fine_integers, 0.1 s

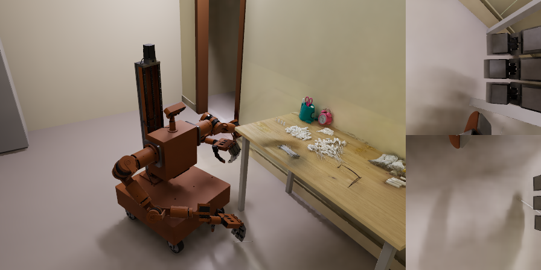R 424 27 -616, -31 -51 -80, -84 -25 48, 114, tips -129 -30 147, -226 -162 111, -205 -196 107, -176 -221 95. L 114 493 -402, 6 0 -100, 67 74 4, 26, tips -136 65 123, -124 96 122, -99 121 122, -75 145 110. Base. Camera 1392 -1230 987, -59 66 -47, 75 67 0
42404,2681,-61621,20884,-13822,337,11400,-12877,-2966,14741,-22591,-16202,11147,-20519,-19581,10685,-17641,-22112,9481,11380,49326,-40195,11144,28760,348,2598,-13558,6547,12269,-12373,9631,12246,-9856,12108,12151,-7475,14510,11026,0,0,0

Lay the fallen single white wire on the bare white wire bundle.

42412,2678,-61736,20885,-13837,298,11400,-12892,-2985,14728,-22547,-16179,11193,-20500,-19570,10706,-17635,-22109,9494,11384,49317,-40210,11145,28758,343,2491,-13572,6551,12261,-12305,9567,12237,-9906,12159,12162,-7456,14490,11026,6,-3,-2
